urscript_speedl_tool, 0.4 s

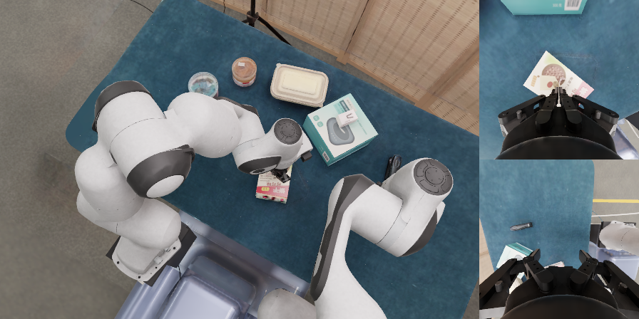R 336 1025 183, 1 100 0, -53 0 -85, 85. L 112 1270 355, -2 100 -2, 46 -1 -89, 3. Camera 1341, 0 96 29, 100 0 0

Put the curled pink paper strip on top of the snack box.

speedl(in_tool([0.000, 0.000, 0.000, 0.00, 0.00, 0.00]), a=5) # right
rq_move(0) # right
speedl(in_tool([0.000, -0.001, 0.001, 0.00, 0.00, 0.00]), a=5) # left
rq_move(255) # left
